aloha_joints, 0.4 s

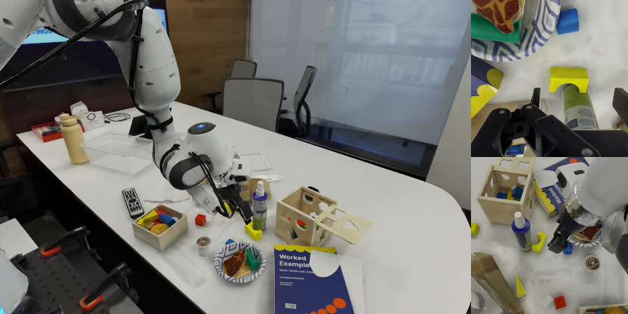R joints -8 47 -3 -122 10 189 -4, 594 -138 107, 30 -11 -95, 29 96 -2, 76. Camera 39 -579 669, 69 57 -44, 63 -77 -1
[-0.135, 0.827, -0.052, -2.137, 0.178, 3.297, -0.078, 0.86]

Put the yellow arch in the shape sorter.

[-0.174, 0.928, -0.021, -2.026, 0.176, 3.311, -0.071, 0.86]
